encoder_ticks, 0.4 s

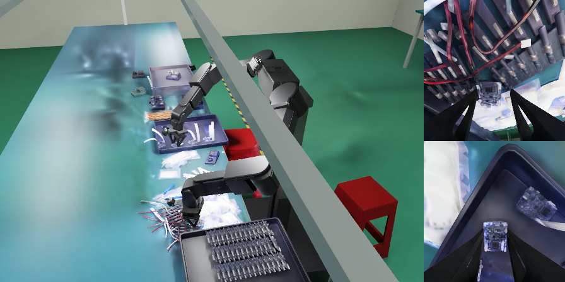R joints -63 37 95 -84 -73 -8 54, 471 -170 20, 16 15 -98, 68 -74 0, 40. L joints 56 -58 -85 82 80 9 -69, 402 388 18, -9 2 -100, -29 -96 1, 60. Camera 436 1321 1048, -9 -82 -56, -99 11 0
1331,2470,3125,1093,1215,1955,2667,40,2683,1389,1078,2979,2954,2148,1269,60

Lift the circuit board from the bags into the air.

1331,2470,3125,1093,1215,1955,2667,29,2682,1386,1076,2969,2955,2135,1274,41
